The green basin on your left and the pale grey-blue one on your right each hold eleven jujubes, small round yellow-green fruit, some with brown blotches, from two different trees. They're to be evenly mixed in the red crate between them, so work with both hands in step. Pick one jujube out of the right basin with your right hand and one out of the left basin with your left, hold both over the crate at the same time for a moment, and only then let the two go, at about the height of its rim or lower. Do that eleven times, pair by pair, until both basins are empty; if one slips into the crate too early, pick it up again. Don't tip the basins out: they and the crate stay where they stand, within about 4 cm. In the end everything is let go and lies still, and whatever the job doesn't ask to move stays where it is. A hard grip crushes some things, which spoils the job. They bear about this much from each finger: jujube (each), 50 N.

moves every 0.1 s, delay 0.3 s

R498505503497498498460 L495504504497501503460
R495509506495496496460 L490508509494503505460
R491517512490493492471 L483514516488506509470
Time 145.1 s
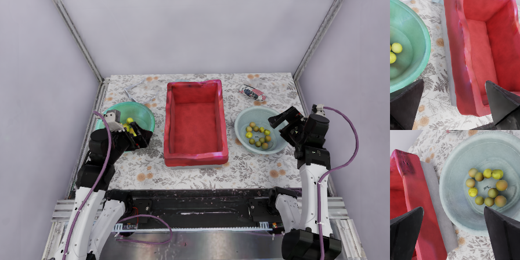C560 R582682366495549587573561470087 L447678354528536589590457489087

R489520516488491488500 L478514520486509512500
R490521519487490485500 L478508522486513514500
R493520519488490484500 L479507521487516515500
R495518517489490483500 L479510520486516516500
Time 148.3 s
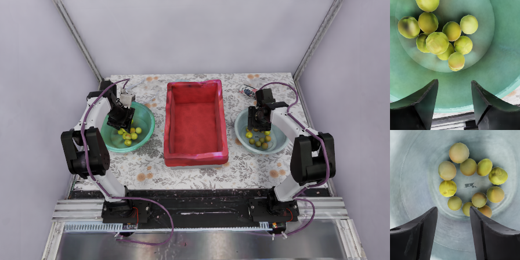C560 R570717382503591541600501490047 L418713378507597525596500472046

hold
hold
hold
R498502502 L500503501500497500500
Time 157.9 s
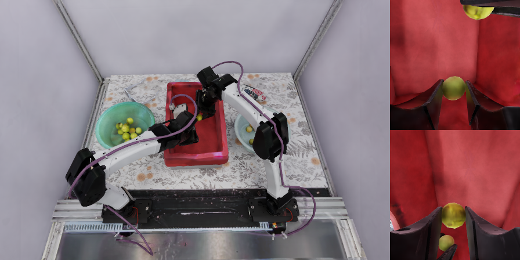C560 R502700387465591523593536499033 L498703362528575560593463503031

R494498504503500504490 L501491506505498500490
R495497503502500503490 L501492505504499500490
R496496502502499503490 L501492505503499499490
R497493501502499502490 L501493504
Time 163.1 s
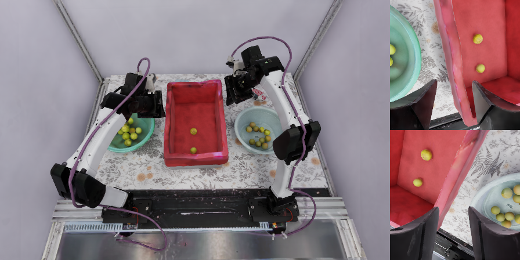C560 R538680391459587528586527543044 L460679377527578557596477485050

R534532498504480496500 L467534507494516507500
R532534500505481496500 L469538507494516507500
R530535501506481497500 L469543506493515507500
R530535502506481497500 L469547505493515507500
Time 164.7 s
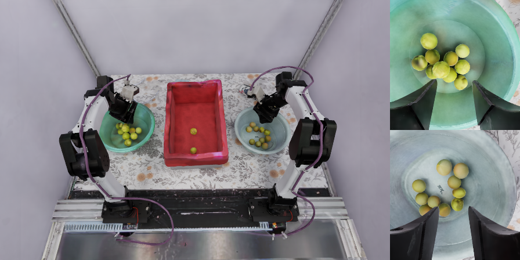C560 R576709391463591520549501587044 L422707388523589540587500451050

R503533497495496503500 L492524498495504498500
R503532495494497503500 L492523498496503498500
R502531495494498503500 L493521499496503498500
R501530495494498503500 L494519499497503498500
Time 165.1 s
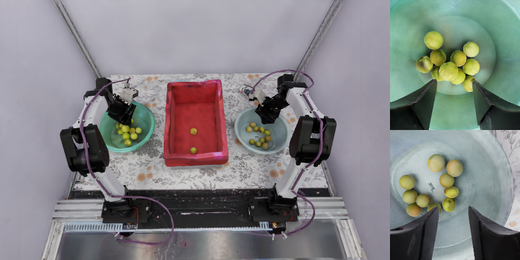C560 R580714392463591520542497590044 L418713389522590537584501446050

R501530495494498503500 L494521498496503497500
R501531494493499503500 L494520498496502497500
R501528493493500503500 L496518497496502497500
R500526491493500504500 L499516496496502497500
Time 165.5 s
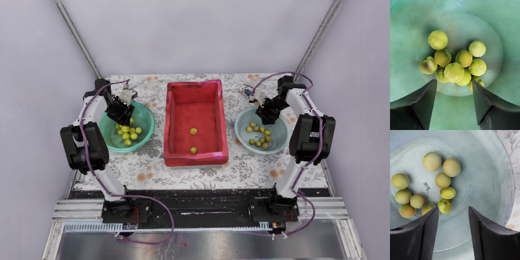C560 R581716394463591520540496592044 L415715390522591537583502445050

R499523491493500504500 L501514495496502497500
R498522491493500504500 L501514495496501497500
R498522490493501504500 L501514495495501496500
R497522491493501504500 L501514495495501496500
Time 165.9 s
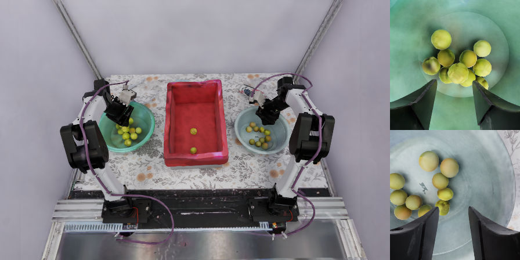C560 R582718394463591520539495592044 L414716391521591536583503444050

R498519491493501503500 L501512495496501497500
R498512494495501502500 L501507495497501498500
R498503497 L502502496
R499499498 L502501496
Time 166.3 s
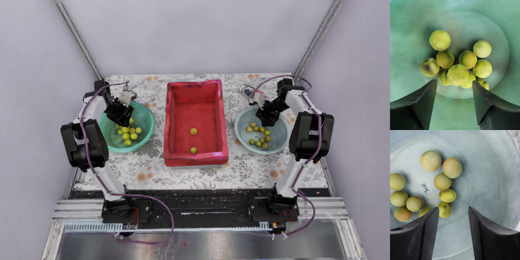C560 R582722393462591517539499592044 L414719391523591535583501444050

R499498498 L501501496
R500498498 L501501496
R500499498 L500501497
R500499498 L500501498
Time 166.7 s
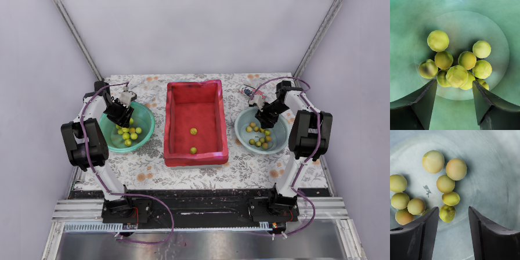C560 R581724392461591515539502592044 L414719391524591534582499443050

R500498499
R500499499
hold
hold
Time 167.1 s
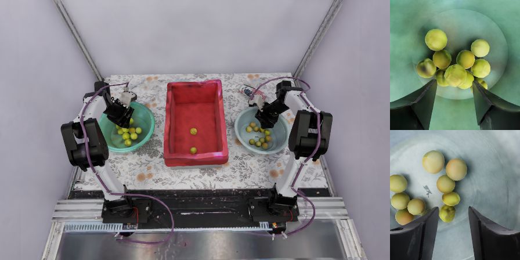C560 R581724392461591515539502592044 L414719390525591533582498443050

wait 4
R500502500 L499503499
R500505500 L499506498
R499507500 L498509497
R499510500 L498511498
R499511502 L497509501
R499510503 L497507504
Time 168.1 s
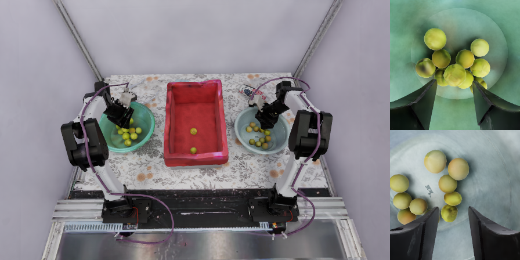C560 R581725391460591513539504592044 L414720389525591532582498443050

R499510504 L498507505
R500510505 L498509505
R500512505 L499511504
R499513505 L499512504
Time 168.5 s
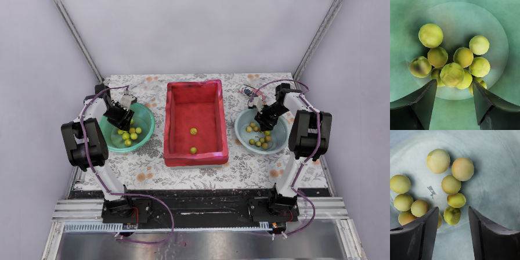C560 R581727390460591513540505592044 L414723388525592531583497444050

R499515504 L499512504
R499516504 L498513504
R500517504 L498513504
R499518504 L498513504
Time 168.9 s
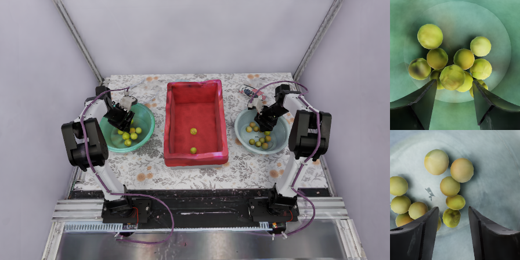C560 R581728390461591514540504592044 L414725388525592531582497444050

R499518504 L498512505
R499517504 L499511505
R500513504 L499509504
R500511503 L499508503
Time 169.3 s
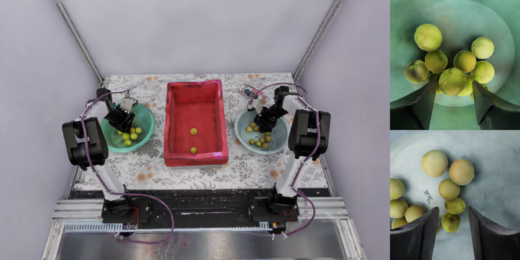C560 R581731390461591514540503592044 L414728387525592531583497444050

R499508503 L500508501
R499508502 L500507501
R499507503 L500507500
R499507502 L500507500
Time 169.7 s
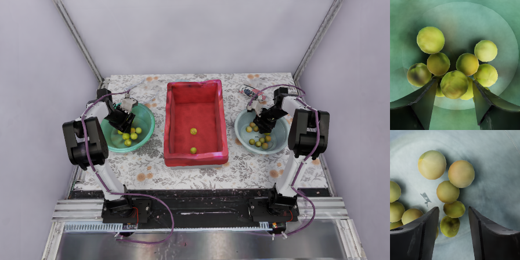C560 R581733391461591514540503592044 L414729388524591533582499443050

R499507502 L500506500
R500505501 L500504499
R500502501 L500503498
L500501497
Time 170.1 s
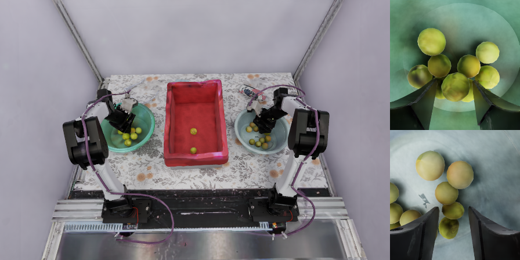C560 R581734391461591515540503592044 L413729389524591534582499443050

L500501497
L500501497
L501501497
L501501497
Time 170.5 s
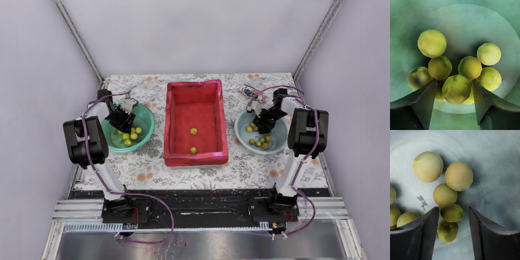C560 R581735391461591515540503592044 L413730389524591534582499443050

L500501497
L500501497
L501501497
L500500497
L500501498
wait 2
R500500499500500500472 L500500499500499500474
R500500499500500500472 L500500499500499500474
R500500499500500500480 L500500499500499500480
R501499501501500500486 L499500499499499500489
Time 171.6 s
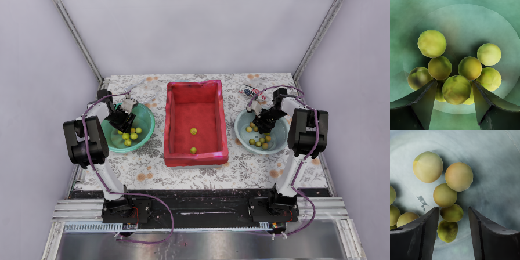C560 R581735391461591515540503592040 L413730389524591534582499443047

R501500501501500500486 L499500499499499500489
R501499501501500500486 L499500499499499500489
hold
hold
